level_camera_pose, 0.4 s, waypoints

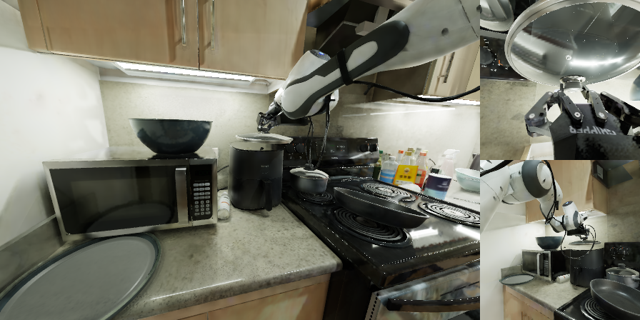R 112 5 728, -32 61 72, -91 2 -42, 47. Camera 337, 1 21 98, 100 -3 0
R528501432468561572409502458047

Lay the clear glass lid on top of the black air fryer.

R520503443467562571410502457007
